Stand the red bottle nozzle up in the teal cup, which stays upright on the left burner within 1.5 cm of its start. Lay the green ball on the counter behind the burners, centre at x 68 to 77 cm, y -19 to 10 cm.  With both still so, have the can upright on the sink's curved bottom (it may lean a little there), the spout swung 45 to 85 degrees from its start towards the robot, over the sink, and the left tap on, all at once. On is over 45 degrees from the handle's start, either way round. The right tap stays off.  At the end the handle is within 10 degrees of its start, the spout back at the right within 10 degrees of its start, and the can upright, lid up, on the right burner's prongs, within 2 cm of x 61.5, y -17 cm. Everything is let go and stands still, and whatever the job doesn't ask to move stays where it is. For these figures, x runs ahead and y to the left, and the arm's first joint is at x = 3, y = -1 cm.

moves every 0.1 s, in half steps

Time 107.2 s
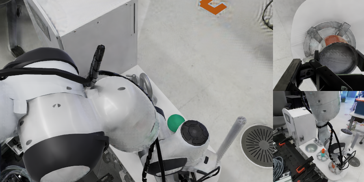C559 R532763325499600501461499592066e466607304

R520516498
R514514500
R506508503
R502502504
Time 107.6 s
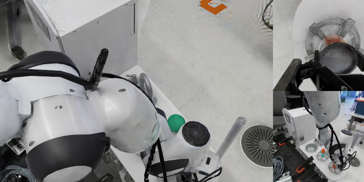C559 R534765324500600500461500592066e466610304

hold
hold
hold
hold
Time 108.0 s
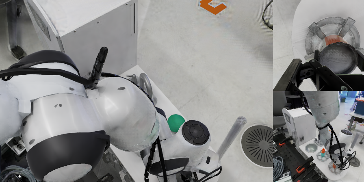C559 R535765325501600500461501592066e466610305

R498500498502502500522
R498500498502500500522
R498474498502500500522
R498448498500500502515
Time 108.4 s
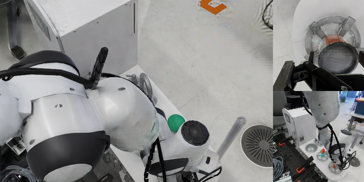C559 R535765325502600500461501592085e466609305

R489404509500498502506
R476366519500494504500
R454342538500490504500
R447372531499490506500
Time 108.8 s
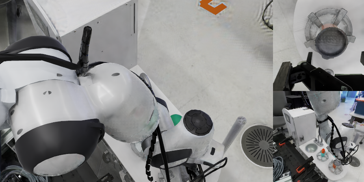C559 R537752329505600501460501592087e464600306

R428372539497488510500
R417372545497486510500
R412360553497486510500
R424388538497490510500
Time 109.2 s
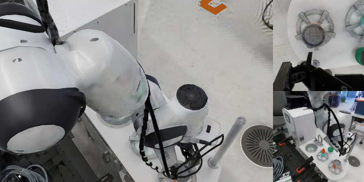C559 R532736338504600502455500589087e457586308

R422380538495488509500
R420374540495486509500
R415362547495484509500
R412350553495484509500
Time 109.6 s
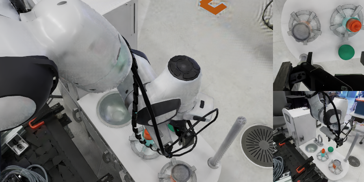C559 R526723346503600502450500587087e451576310

R426384533495488507500
R442422507495492507500
R456460485495496507500
R467482474495496507500
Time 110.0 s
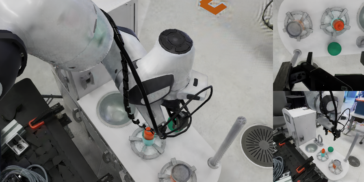C559 R520710352503600502447499585087e443566309

R473490475495496507500
R475488479495496505500
R480484486497498504500
R485482494
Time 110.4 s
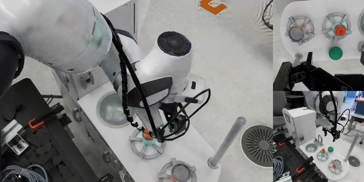C559 R518711350501600500446500584087e443566309

R490486499
R496492500
hold
R500504502
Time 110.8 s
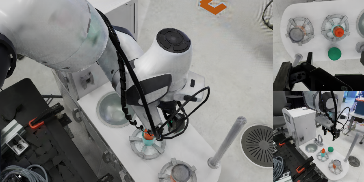C559 R517708349500600500446500584087e442564307

R502506502
R504506501
R504506501
R504506501
R504506501
R504506501
R504506501
R504504503
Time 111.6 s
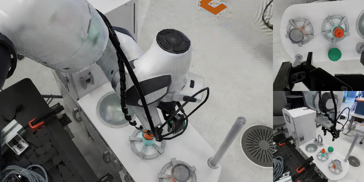C559 R516708349500600500446500584087e442564307

R504502503
R506502503
R506500503
R506500503
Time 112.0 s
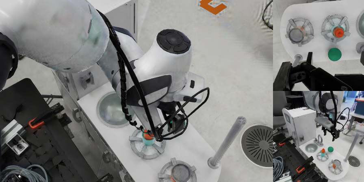C559 R517709349500600500446500584087e442564307

R504500503
hold
hold
hold
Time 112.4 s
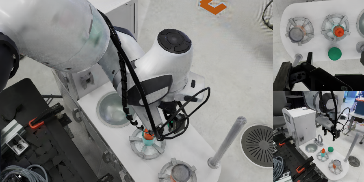C559 R517709350500600500446500584087e442564308

hold
hold
hold
hold
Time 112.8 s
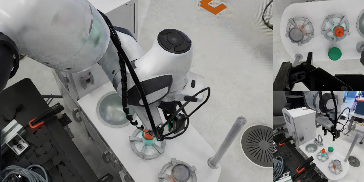C559 R517709350500600500446500584087e442564308

hold
hold
hold
hold
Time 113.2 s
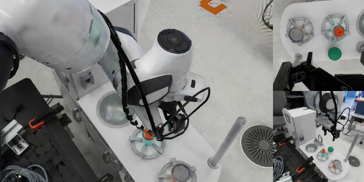C559 R517709350500600500446500584087e442564308

hold
hold
hold
hold
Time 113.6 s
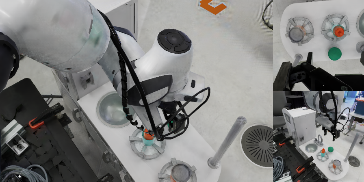C559 R517709350500600500446500584087e442564308

done
